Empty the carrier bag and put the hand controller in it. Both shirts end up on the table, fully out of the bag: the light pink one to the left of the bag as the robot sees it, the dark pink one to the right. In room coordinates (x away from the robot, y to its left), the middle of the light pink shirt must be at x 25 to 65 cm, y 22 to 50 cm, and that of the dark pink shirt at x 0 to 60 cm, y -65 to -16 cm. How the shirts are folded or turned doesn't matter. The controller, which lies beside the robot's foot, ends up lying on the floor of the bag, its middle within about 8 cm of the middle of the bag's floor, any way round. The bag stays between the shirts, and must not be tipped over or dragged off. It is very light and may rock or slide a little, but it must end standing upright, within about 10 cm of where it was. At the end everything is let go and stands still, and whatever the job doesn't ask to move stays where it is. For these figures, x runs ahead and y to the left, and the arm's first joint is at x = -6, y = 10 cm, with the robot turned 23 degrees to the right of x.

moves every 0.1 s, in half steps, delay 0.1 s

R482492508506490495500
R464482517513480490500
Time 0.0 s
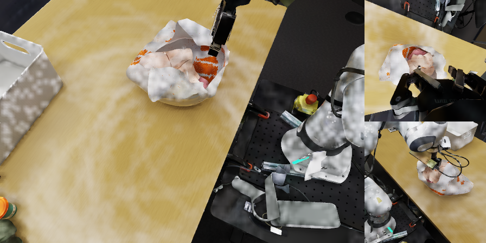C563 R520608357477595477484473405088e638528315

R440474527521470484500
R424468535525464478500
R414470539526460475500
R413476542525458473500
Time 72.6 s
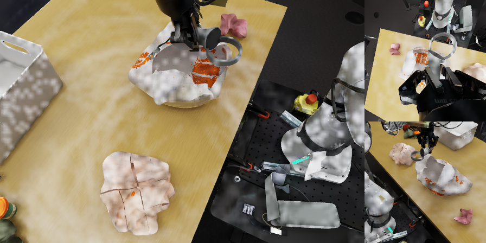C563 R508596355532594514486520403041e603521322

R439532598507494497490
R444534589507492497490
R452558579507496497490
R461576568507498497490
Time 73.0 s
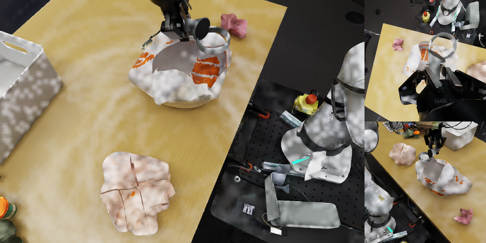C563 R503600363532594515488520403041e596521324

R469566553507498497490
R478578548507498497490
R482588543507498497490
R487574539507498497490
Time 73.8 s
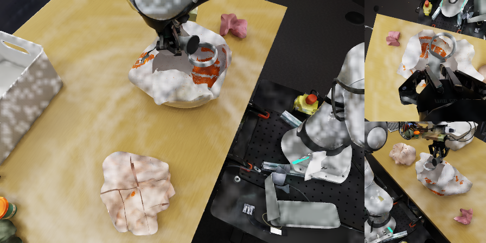C563 R500621368532593515490519402041e588522327

R488602541508502499490
R488596541508502499490
R490602540508502499490
R490606540510502498490
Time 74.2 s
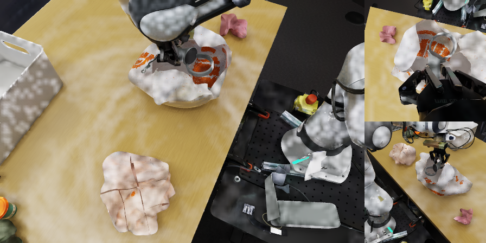C563 R499632369532594515490519402041e584523328

R489598538510502498490
R491594537510502498490
R490586535508500499490
R492566535508500499490
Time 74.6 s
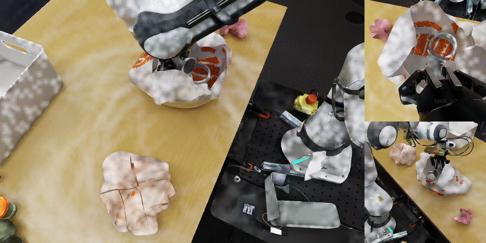C563 R498644371532593515489519402041e579525330

R493560534508500499490
R494554531508500499490
R494552531508500499490
R495544528508502499490
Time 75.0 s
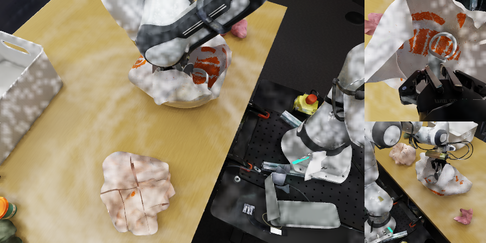C563 R498650371532593515490519402041e575526331

R495540528508502499490
R495538528508502499490
R496540530508500499490
R496540530508500499490
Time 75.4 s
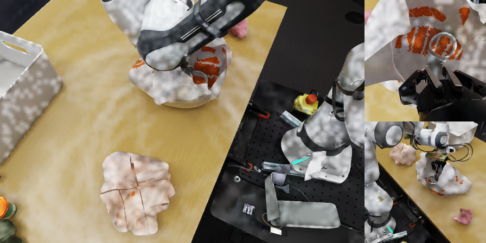C563 R497653372533593515489519402041e573527332

R496542530508500499490
R495540528508500499490
R497536528508500499490
R497530528508500499490
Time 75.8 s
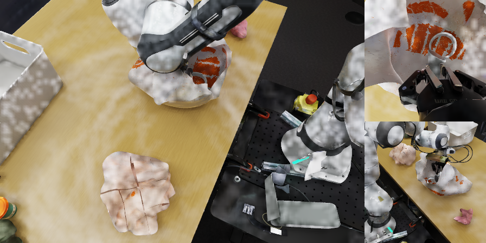C563 R497655372533593515490519402041e572528332

R497524528508500499490
R497522528508500499490
R496522526508500499490
R496522526508500499490
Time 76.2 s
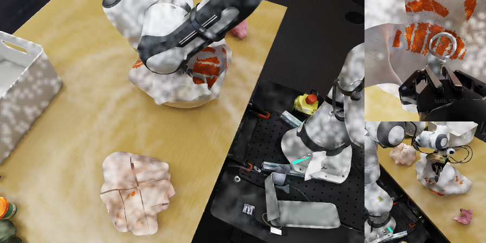C563 R497656373533593516490520403041e571528333

R498520521506500499490
R498516514
R497508508
R497500503
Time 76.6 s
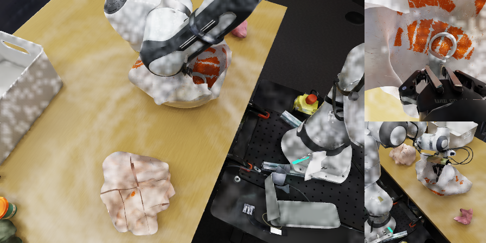C563 R497659375533593518490523403041e570529333

R496494500
R496492500
R497494499
R501496497
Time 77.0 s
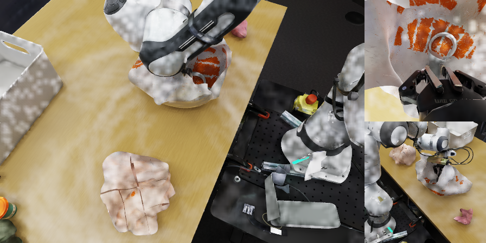C563 R497659376533593518490523403041e569529333

R503496497
R503498497
R503498497
R503498497
R503498497
R503498497
R503498497
R503498497
R503498497
R501498497
R502498499
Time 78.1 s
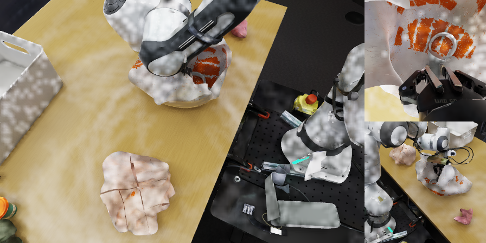C563 R497659375533593518490523403041e569529333

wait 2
R502498499500500500523
R500498500500500500523
R500498500500500500523
R500498500500500500517
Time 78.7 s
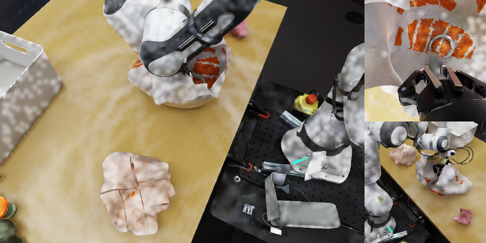C563 R497659375533593518490523403059e569529333

hold
hold
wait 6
R503478497
R504456494
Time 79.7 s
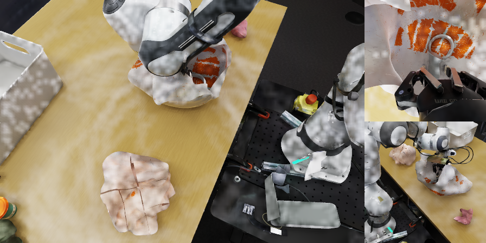C563 R497658375533592518490523403063e570529333

R505418491
R503390488
R504370485
R504360480
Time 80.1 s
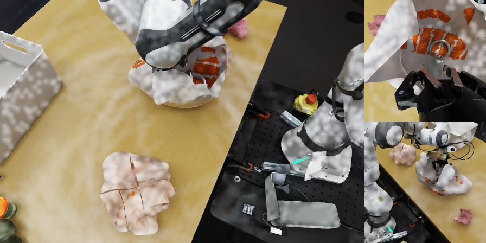C563 R498645375534592520489525404063e576526331

R505360478
R504364474495500502500
R501368473493500503500
R499370474493498503500
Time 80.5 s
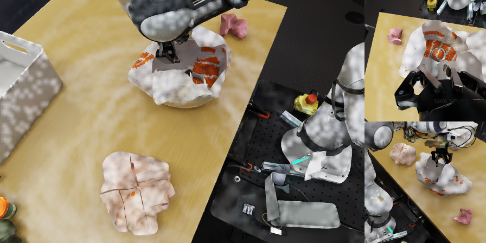C563 R500623373534592521489526404063e586523328

R496374477492498501525
R495376478492498501525
R490394483492498501524
R486412484494498501512
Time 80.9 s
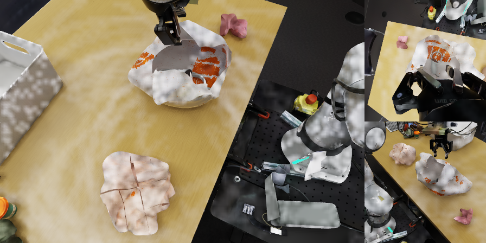C563 R501603371534592521489526404088e591522326

R485448487494498501500
R486478489494498501500
R487500491494498501500
R488508492494498501500
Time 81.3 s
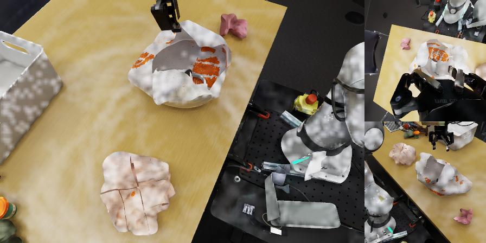C563 R501596371534592521488526404088e593521326

R488508492494498501500
R488508492494498501500
R489508494494498501500
R488508497
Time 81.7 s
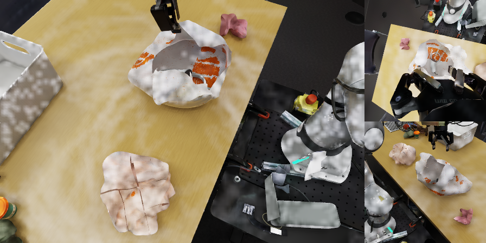C563 R501596370533592519489524404088e592521326

R489506500
R490504502
R491504504
R494502505
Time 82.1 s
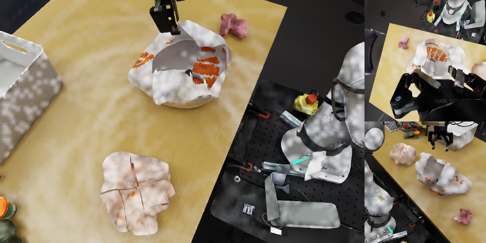C563 R500597369534592518489523403088e592521326

R495500504
R497500503
hold
hold
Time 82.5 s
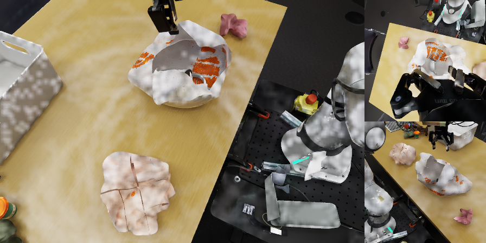C563 R500597370533592518489523403088e591522326

hold
hold
hold
hold
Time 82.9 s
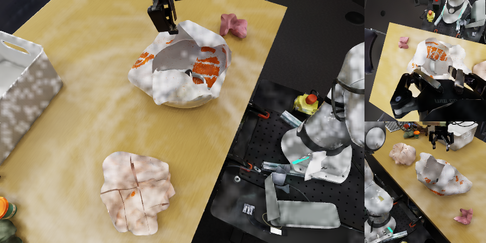C563 R499597370533593518489523403088e591522326

hold
hold
hold
hold
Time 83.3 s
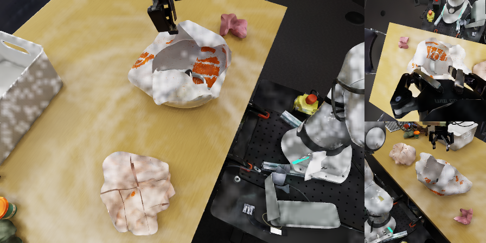C563 R499597370533593518489523403088e591522326

hold
hold
hold
hold
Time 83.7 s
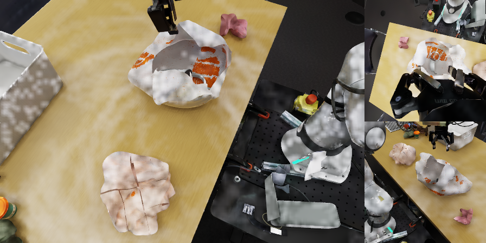C563 R499597370533593518489523403088e591522326

done
